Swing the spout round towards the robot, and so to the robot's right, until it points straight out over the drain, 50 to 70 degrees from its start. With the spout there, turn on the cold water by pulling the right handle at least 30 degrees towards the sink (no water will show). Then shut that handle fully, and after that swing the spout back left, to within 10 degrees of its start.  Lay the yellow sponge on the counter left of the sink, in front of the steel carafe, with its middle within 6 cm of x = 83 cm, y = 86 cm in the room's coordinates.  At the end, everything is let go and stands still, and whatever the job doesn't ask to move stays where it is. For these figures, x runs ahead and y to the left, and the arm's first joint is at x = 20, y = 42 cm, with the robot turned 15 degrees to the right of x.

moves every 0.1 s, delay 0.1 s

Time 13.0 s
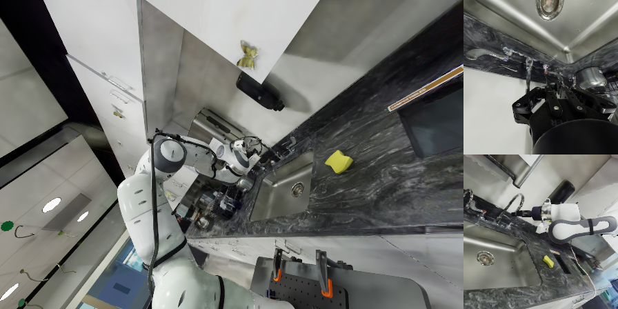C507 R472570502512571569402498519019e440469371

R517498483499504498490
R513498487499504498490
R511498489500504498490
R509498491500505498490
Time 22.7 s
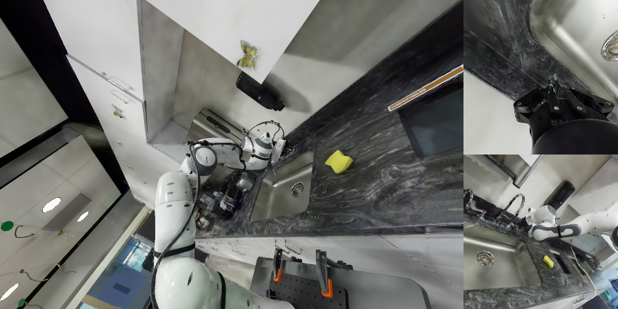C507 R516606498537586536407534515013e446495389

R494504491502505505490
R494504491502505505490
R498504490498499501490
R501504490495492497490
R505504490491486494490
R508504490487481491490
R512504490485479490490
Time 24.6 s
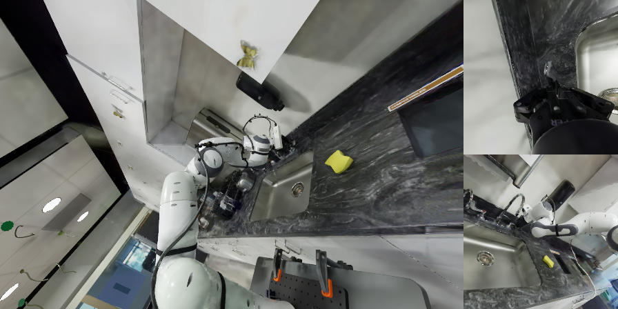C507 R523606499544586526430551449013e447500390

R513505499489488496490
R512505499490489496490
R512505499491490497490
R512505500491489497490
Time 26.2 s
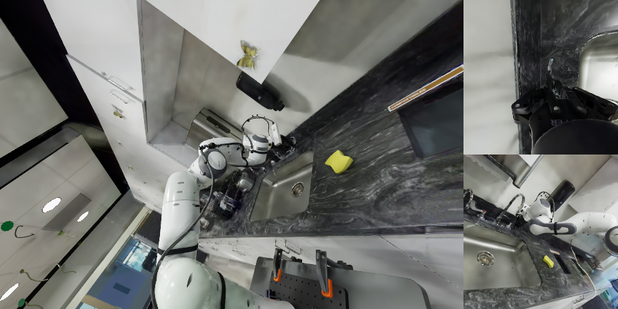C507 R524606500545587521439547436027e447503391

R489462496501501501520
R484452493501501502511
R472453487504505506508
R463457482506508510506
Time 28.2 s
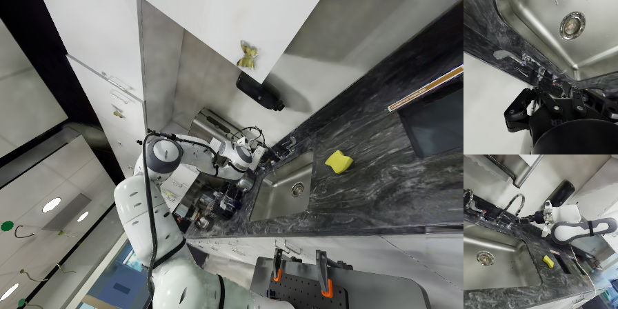C507 R481575494518576562402516508058e439467370

R468484493510512513500
R479488502506509509500
R489491508503506506500
R493493508502504503500
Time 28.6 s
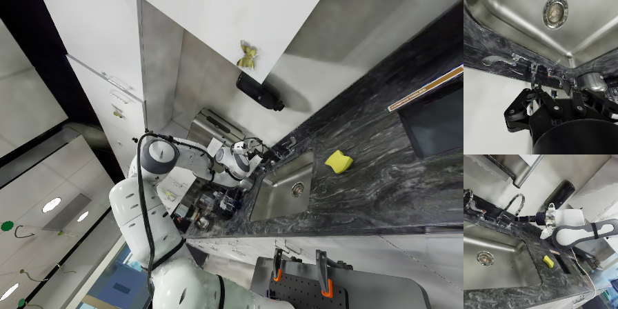C507 R473571494516571569402502520058e436465369

R497494510501502502500
R499497511
R501499510
R501502510
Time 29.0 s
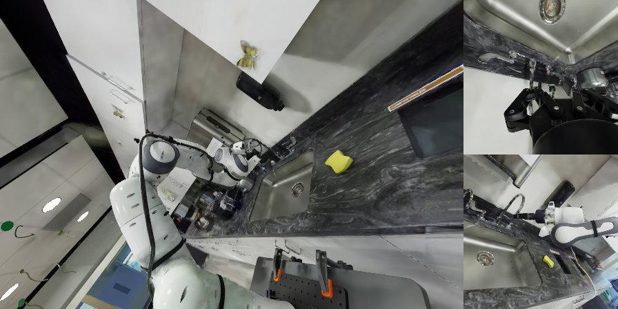C507 R472569498516569570402500522058e436465370

R501503510
R501503510
R501503510
R500503507
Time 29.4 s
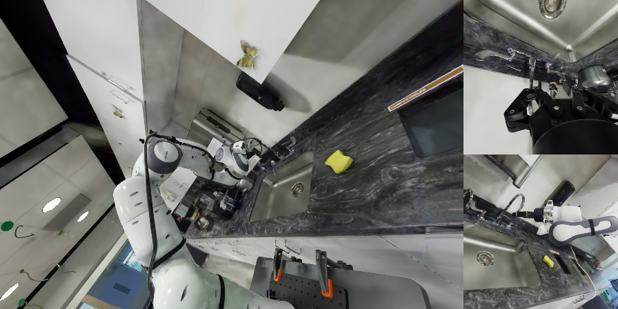C507 R473569501516569571403500522058e436467372

R500503504
R499503501497501501500
R499503499497501501500
R499503499497501500500
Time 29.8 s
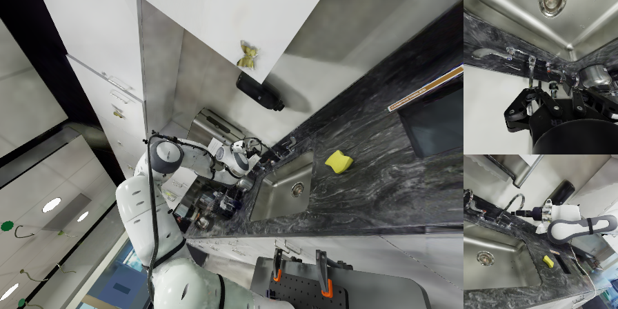C507 R473569502516569571403500522058e437468373

R498503498497500500460
R498501499498500500460
R499500498498499500460
R500499498499499499460
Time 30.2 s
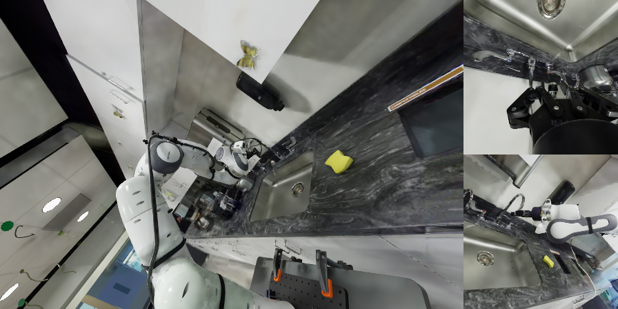C507 R473570503516570570403499524040e436468373

R500498498499499499464
R500498498500499499474
R499498498500499499481
R499498498500499499481
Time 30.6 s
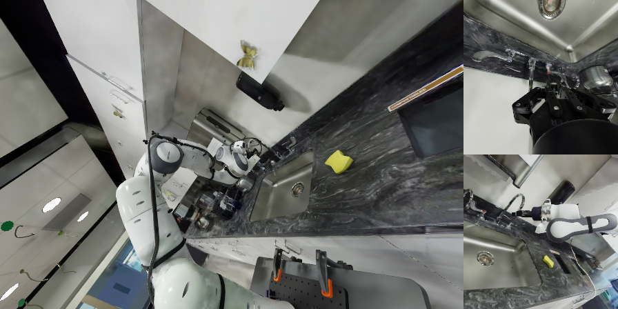C507 R473570503516570569403499523019e436468373

R499498498500499499481
R499498498
R499498498
R499498498
R499498498
R499498498
R499498498
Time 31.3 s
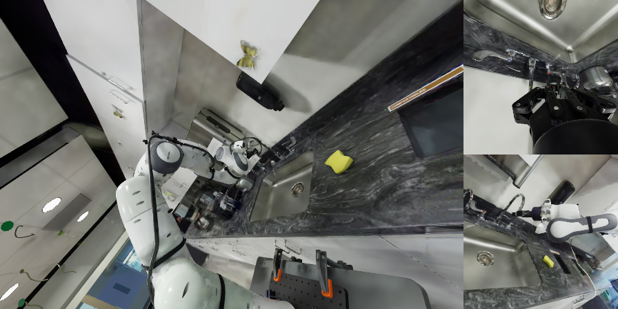C507 R473570502516570569403500523019e436468373

R499498498
R499498498
R499498498
R499498498
R499498498
R499498498
R492498506501501500490
R485498514502502500490
R480498523503503500490
R475498532504503499490
R472498541505502499490
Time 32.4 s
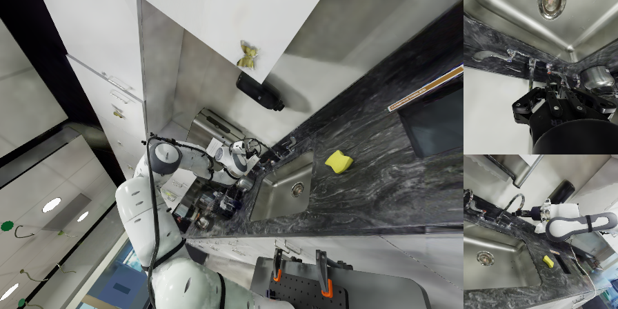C507 R472570503518570569403500525019e433468375

R471498549506501499490
R473498555507500499490
R476498559508501499490
R481498561508501499490
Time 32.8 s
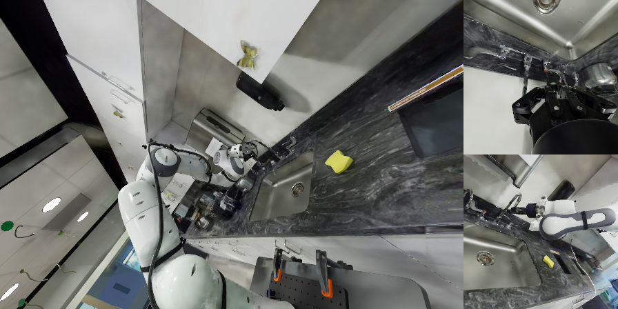C507 R468570510520569569404501528020e426469381

R486498562508502499490
R492499562508502499490
R496499560508502499490
R499499551507502498490
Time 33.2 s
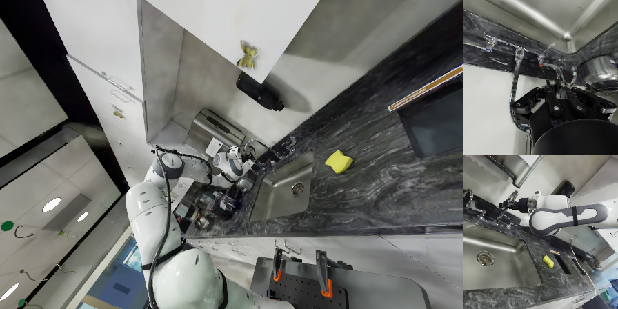C507 R464570521522567571404500529020e422474388

R503500547506502498490
R505500544506502498490
R506500542505501498490
R507500539505501498490
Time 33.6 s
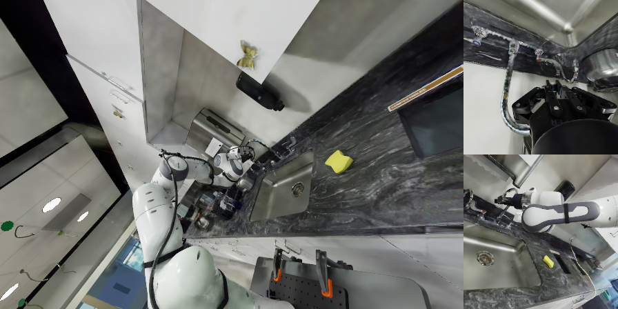C507 R463570529523564573405500531020e420479392

R506500534504501498490
R506500528504501498490
R505501523503501498490
R504501517503500498490
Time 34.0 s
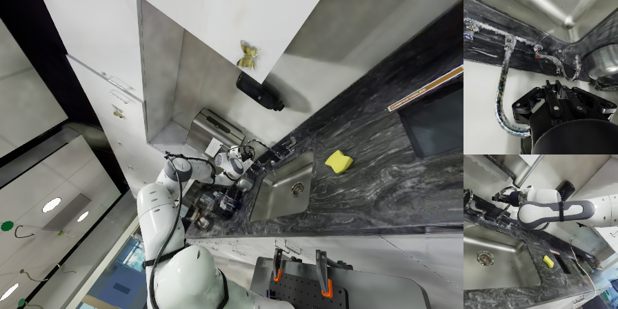C507 R464570533523563574405499531020e420482395

R503501513
R502501509
R501501506
R501501504502500499490
R501501504
R501501504
R501501504
R501501504
R501501504
R501501504
R501501504
R501501504
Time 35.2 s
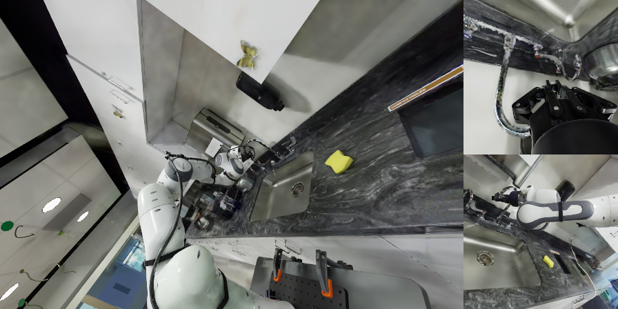C507 R464570533524563574405499531020e420482395

R501501504
R501501503
R501501503
R500501503
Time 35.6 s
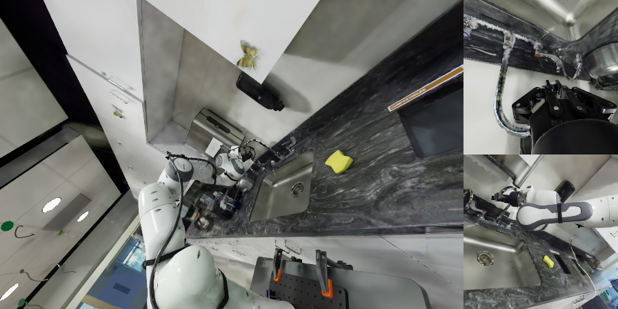C507 R464570534524562575405500531020e420483395

R500501503
R500501502
R500501502
hold
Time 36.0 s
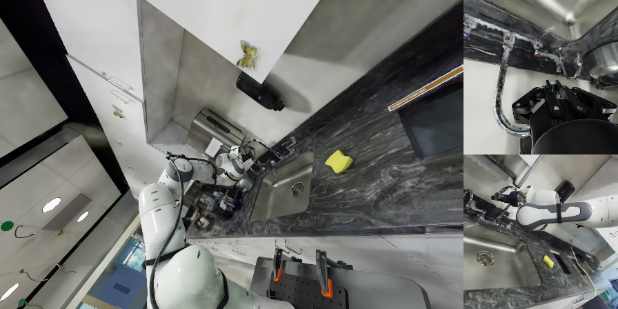C507 R464570534524561575405499531020e420483396

hold
hold
hold
R500500499499499500537
R500499498499499500538
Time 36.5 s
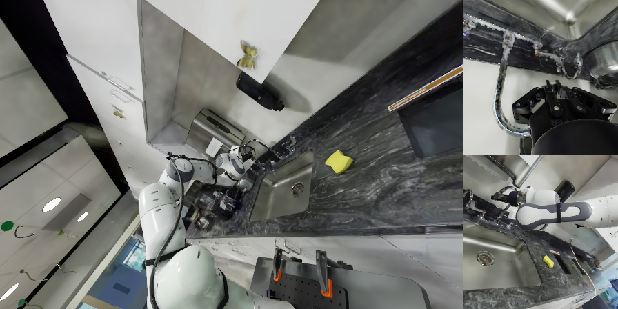C507 R464570534524561575405499531020e420484396

R496499486499499500537
R492502472499500500529
R490505457497500501520
R488506443494500502511
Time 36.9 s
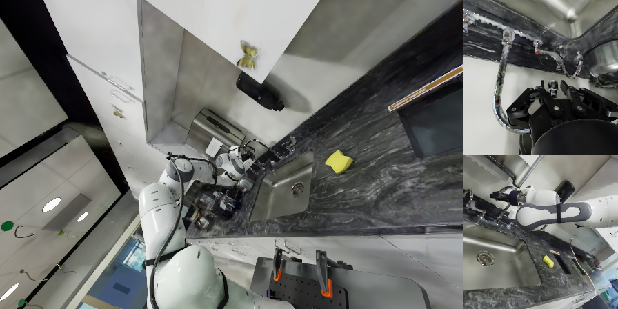C507 R464569534525559577405500531051e420483395

R492506434491500503532
R496504429488500503530
R502505427486500504527
R504507427483499504518
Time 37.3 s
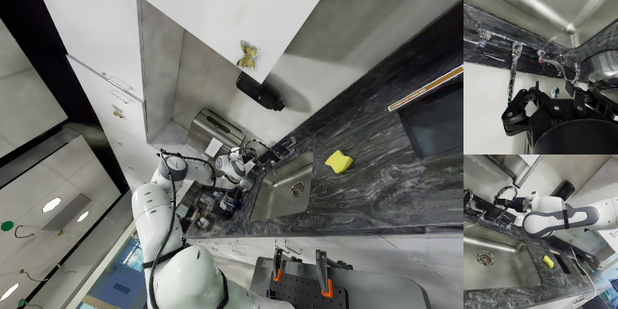C507 R465571523525563574405501531074e420477391

R505510428481499505509
R505510430480498505500
R504510431481498505500
R503510431481497505500
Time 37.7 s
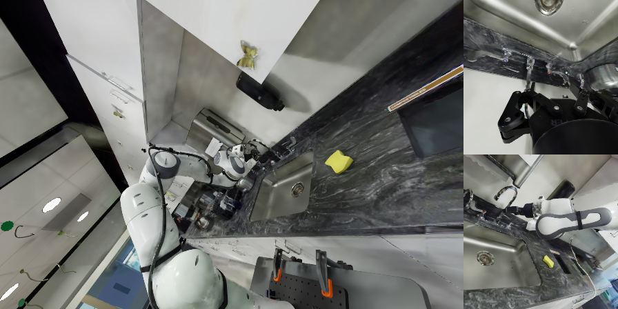C507 R471573508524573564405503532087e423470383

R503511432481497505500
R502511432481497505500
R502510433481497505500
R501510434482497505500
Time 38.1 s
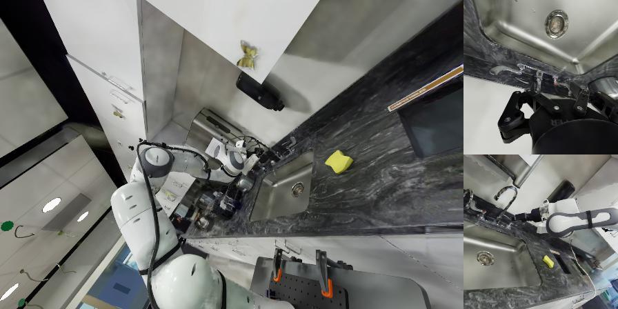C507 R477577494521583552405505532087e426465376

R502509435483497504500
R502510435484496504500
R502510436484496505500
R502510436485496505500
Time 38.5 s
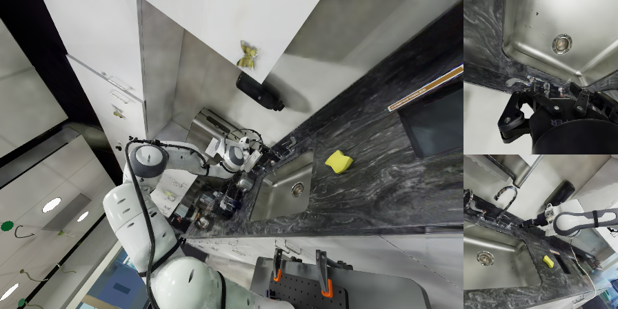C507 R484580480519589540405507530087e428461370

R503509437486496505500
R502509438488496505500
R502509440489496505500
R501509440489496506500
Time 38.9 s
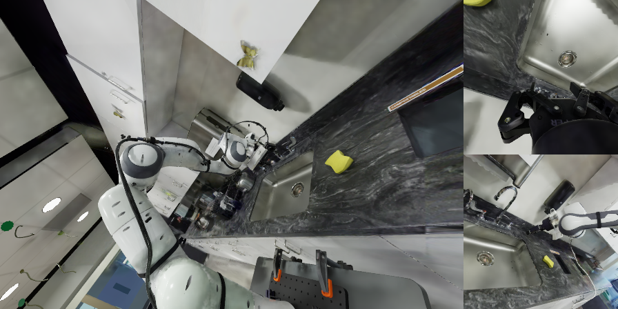C507 R491583467517594531404508528087e430460366

R501509442490496506500
R501508443491496506500
R501508444492496506500
R501508444493496507500
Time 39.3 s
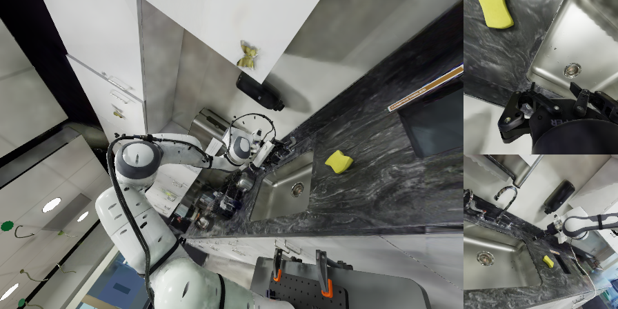C507 R499586454515596523404509526087e432459363

R502508445494496507500
R502508446496496507500
R502508448497496507500
R501508449497496507500
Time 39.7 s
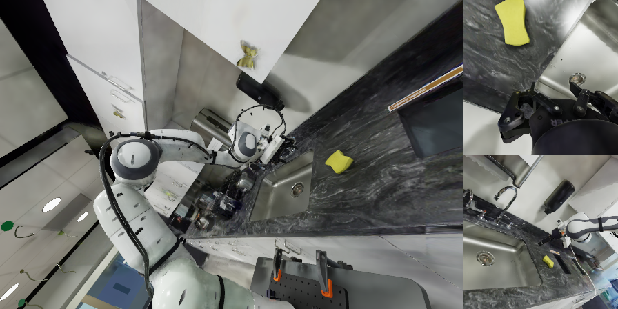C507 R508589440513597519403509523087e435459359

R501508451497495507500
R501509453498495507500
R501510455498495507500
R502511456498496507500
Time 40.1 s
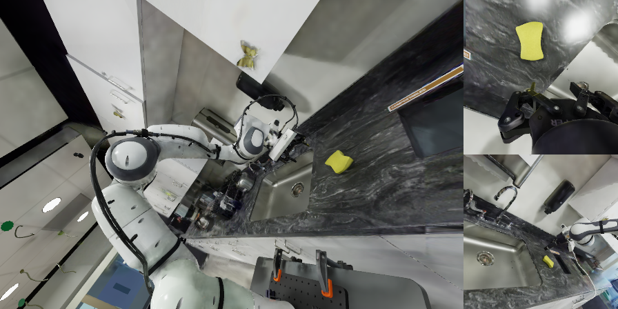C507 R516591427511598516402508520087e438459356

R502513458499496507500
R502513460499496508500
R496511471500496507500
R495509476500497507500
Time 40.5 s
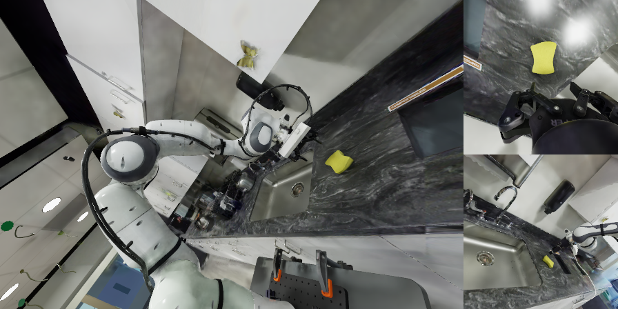C507 R523594414509599514402507518087e441460352

R494508481500497507500
R494507483500497507500
R493507485500497507500
R492506487501497506500
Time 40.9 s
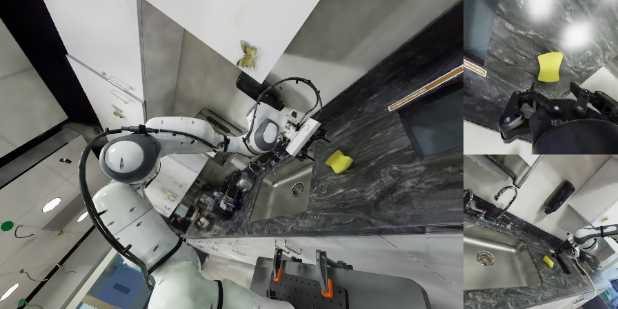C507 R527596408508599513402506516087e444461350

R491506489501498506500
R489505491501498506500
R488505492501498506500
R488504493501498506500
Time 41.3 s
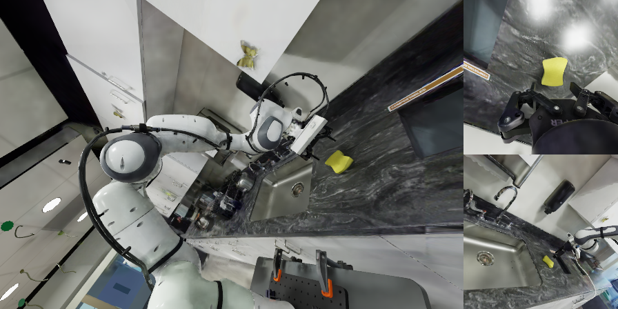C507 R529597404507599513401505516087e445461349

R488504493501498506500
R488504493501498506500
R486504495501498506500
R484503497501498506500
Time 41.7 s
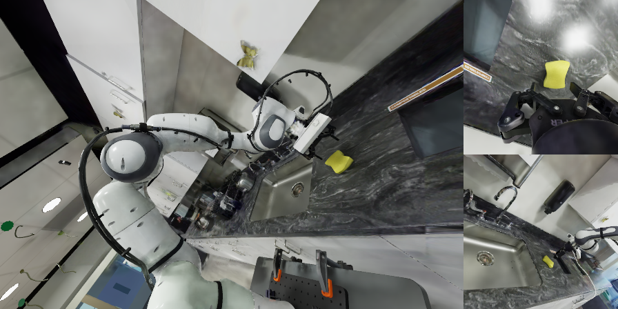C507 R531598402507599512401505515087e446462349

R483503499501498506500
R482502500501499506500
R482502500502499506500
R482502500502499505500
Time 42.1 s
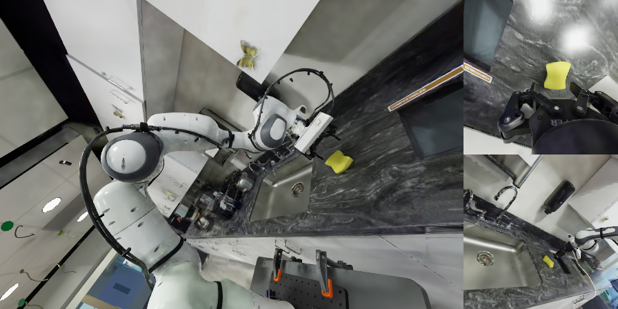C507 R531598401506599512401504515087e447462349

R484501501502499504500
R487500500501499503500
R490499500
R493498499
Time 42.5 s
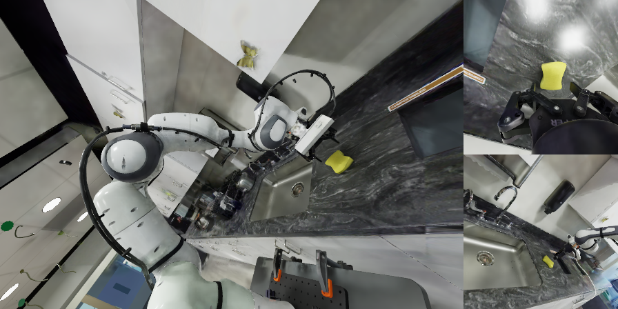C507 R528599402502599513401500514087e447462349

R496497498
R498496498
R499496498
R500496499
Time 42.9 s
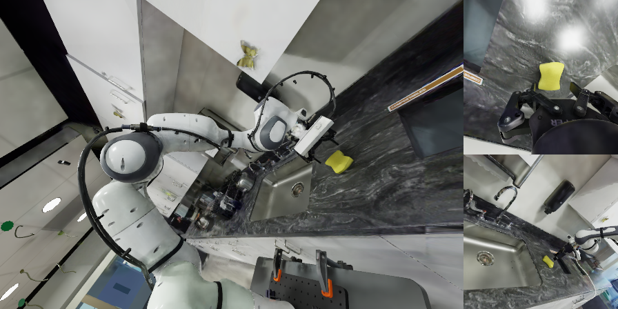C507 R527599401501599514401499513087e447462348

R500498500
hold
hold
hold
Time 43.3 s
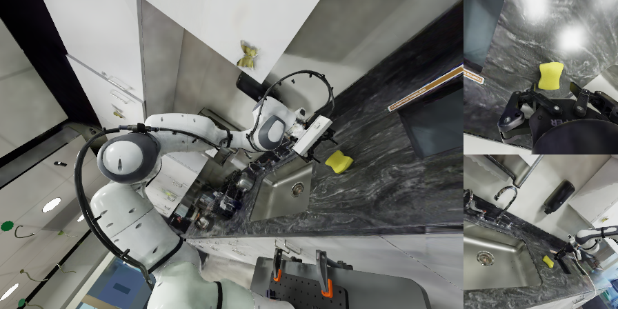C507 R527598401501599514401500513087e446461348

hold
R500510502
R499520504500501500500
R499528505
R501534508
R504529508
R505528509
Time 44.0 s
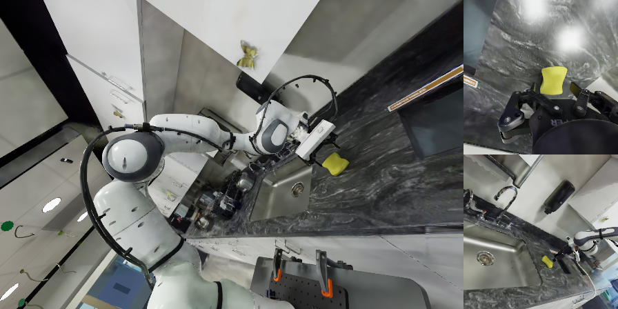C507 R525603401500599513401498513087e448463349

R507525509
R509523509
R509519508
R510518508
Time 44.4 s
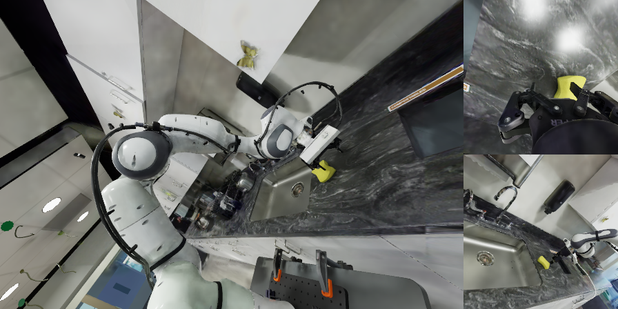C507 R524608402500599513401498513087e450465350

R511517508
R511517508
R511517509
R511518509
